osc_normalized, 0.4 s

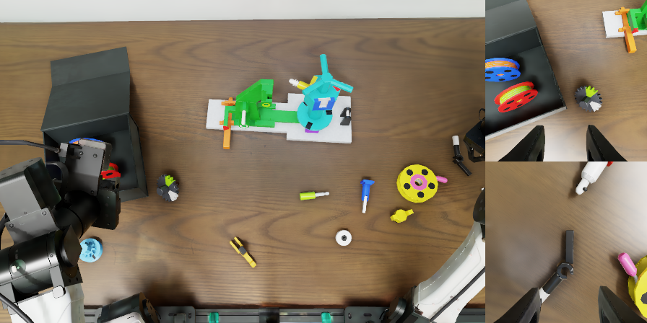R 348 -453 93, -15 -15 -98, -64 77 -2, 38. L 234 277 260, 65 -10 -75, -16 -99 -1, 27. Camera 42 40 915, 33 2 -94, 0 -100 -2

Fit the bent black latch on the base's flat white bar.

[-0.023, -0.009, -0.090, 0.011, 0.000, -0.017, 0.17, 0.000, 0.000, 0.000, 0.000, 0.000, 0.000, 0.41]
